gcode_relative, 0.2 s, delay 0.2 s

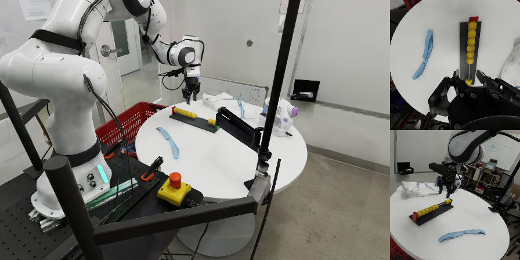R 690 59 148, 0 -1 -100, 100 -6 0, 56. Camera -259 -560 687, 71 45 -54, 53 -85 0

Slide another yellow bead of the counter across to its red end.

G91 G1 X5.4 Y-29.2 Z-31.6 A-0.2 B-0.1 C0.3 S55.6
